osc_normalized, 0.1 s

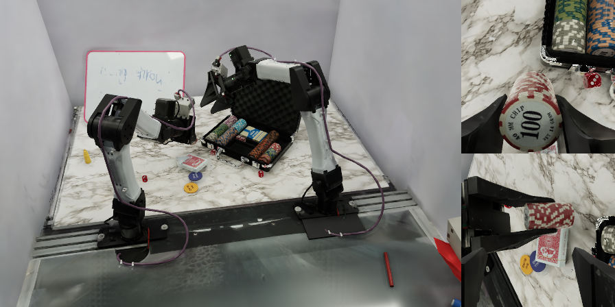R 392 20 185, 14 86 -48, 49 -48 -72, 76. L 359 98 84, 70 -54 -46, -59 -81 5, 40. Camera -797 143 928, 77 -13 -63, -17 -99 0

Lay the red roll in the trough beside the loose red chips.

[0.000, 0.000, 0.000, 0.000, 0.000, 0.000, -0.76, -0.011, -0.011, -0.011, -0.010, -0.021, -0.013, 1.00]
